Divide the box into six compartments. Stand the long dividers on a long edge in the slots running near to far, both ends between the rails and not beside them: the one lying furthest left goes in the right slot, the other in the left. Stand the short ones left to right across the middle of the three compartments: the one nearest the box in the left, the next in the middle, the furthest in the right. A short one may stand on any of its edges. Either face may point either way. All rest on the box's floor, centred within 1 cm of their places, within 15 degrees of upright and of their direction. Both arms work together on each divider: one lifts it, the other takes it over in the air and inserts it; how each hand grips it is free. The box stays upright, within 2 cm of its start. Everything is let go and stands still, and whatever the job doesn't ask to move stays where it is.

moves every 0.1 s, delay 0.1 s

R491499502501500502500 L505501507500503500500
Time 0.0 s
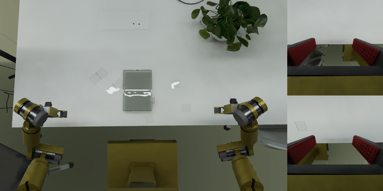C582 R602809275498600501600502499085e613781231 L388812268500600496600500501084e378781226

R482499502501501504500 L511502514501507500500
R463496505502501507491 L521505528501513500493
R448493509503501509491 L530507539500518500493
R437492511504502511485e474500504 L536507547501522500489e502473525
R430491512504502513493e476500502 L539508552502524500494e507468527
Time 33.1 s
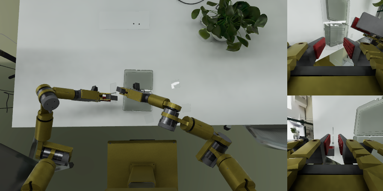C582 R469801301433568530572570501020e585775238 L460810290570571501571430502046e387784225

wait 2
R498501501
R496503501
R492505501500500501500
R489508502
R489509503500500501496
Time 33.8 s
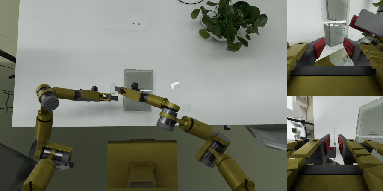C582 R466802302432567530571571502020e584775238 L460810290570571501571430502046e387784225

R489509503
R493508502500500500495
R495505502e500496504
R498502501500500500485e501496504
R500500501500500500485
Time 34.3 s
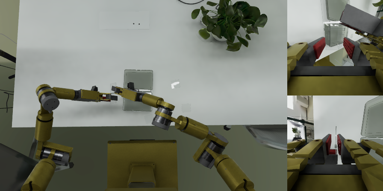C582 R462806303432567530570571502011e582775238 L460810290570571501571430502046e387784225

R500500500500500500494
hold
hold
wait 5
L500500500500500500514
L500500500500500500505
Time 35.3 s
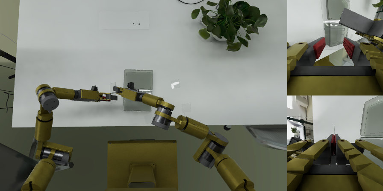C582 R462806303432567530571571502001e582774238 L460810290570571501571430503047e387784224

hold
hold
hold
hold
hold
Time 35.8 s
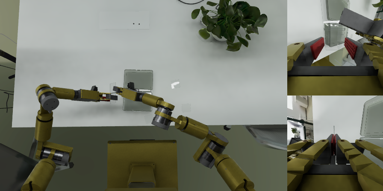C582 R462806303432567530571571502001e582774238 L460810290570571501571430503052e386784225

hold
L499499500500500500508
L498498500500500500508
R509499497500500494500 L492492500500500500507
R518499494500501488500 L486486500
R534496490501502478500 L481478505500500500492
R550495485501503468500 L479474509500500500495
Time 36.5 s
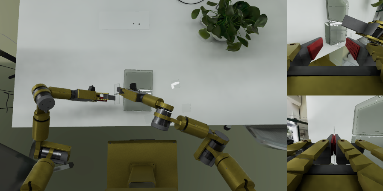C582 R469807301443576531580559500001e580770241 L457805290571571501571429502057e385783226

R543500487501502470500 L486481510501499500492
R534509489501501474500 L494489508500499500492
R518518494500501485500e479496495 L497496504500500500495
R501519499500500495500e486510490 L499498502500500500493
R498513498
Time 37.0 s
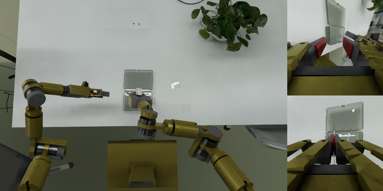C582 R487811296481592534598521498001e570758245 L452799293571571502571429502043e382778230

R499503499
hold
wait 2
R500503500
R499506499500499499500
R499508499
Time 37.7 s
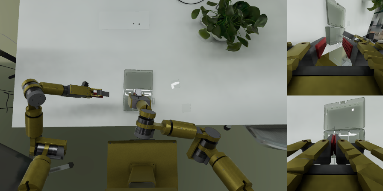C582 R486814296482593533598520498001e569760243 L452799293571571501571429502042e382778230

R500508500
R500505500e495506495
Re495505495
hold
hold
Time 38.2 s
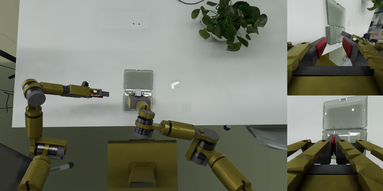C582 R486816296482593533598520498001e568762242 L452799293571571501571429502042e382778230

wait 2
R500502500500500499500
R501503500
R500502500
R500502500
R501502500
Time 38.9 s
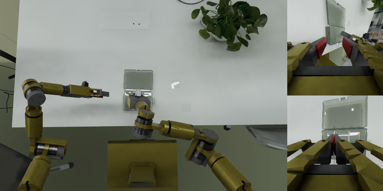C582 R486817296483593533598519498001e567762242 L452799293571571501571429502042e382778230

R500502500e496505495
R500503500e495505495
R499503499
R500502500
R500502500
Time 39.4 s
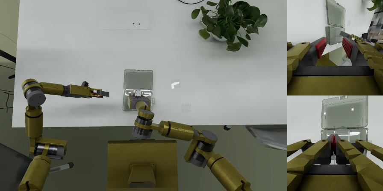C582 R486818296483593533598519498001e567764240 L452799293571571501571429502042e382778230

R500503500500500499500
R501503500
R500502500
hold
R500501500
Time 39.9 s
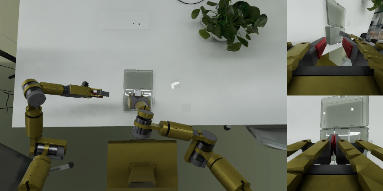C582 R486820296483593533598518498001e566764240 L452799293571571501571429502042e382778230

R500502500
R500503500
R500503500500500499500
R500503500
hold
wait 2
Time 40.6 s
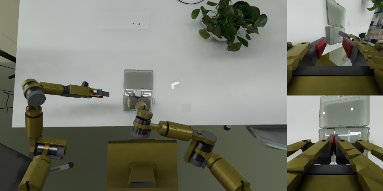C582 R486821296484593533599517498001e566764240 L452799293571571501571429502042e382778230

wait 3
R500502500
R500503500
R500502500
R500502500
R500502500
R500502500
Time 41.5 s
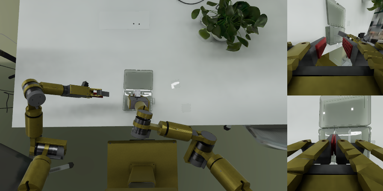C582 R486822296484593533598517498001e566764240 L452799293571571501571429502042e382778230

R500503500
R500500500
R500500500
hold
R500500500
R500498499
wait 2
